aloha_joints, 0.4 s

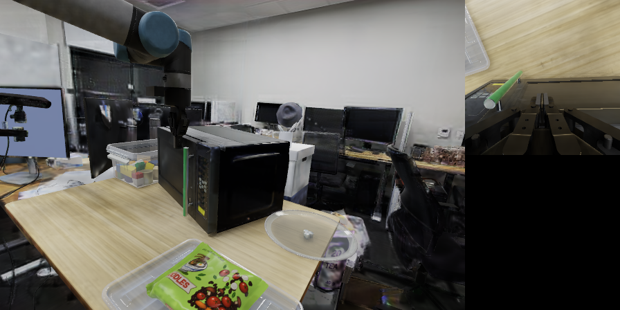R joints -197 -79 93 -104 -90 -179, 578 -41 241, 0 -1 -100, 32 95 0, 1. Camera 150 -577 371, 77 59 -23, 62 -78 6
[-3.444, -1.373, 1.616, -1.816, -1.574, -3.117, 0.02]

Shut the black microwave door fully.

[-3.447, -1.373, 1.614, -1.816, -1.575, -3.120, 0.00]
